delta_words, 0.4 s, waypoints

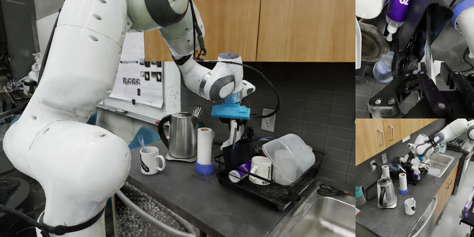R 239 288 952, 20 87 44, -92 1 40, 31. Camera 520, 0 25 97, 100 1 0

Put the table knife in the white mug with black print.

R right 12 down 50 away 28 tipnear 4 ccw 2 tipleft 2
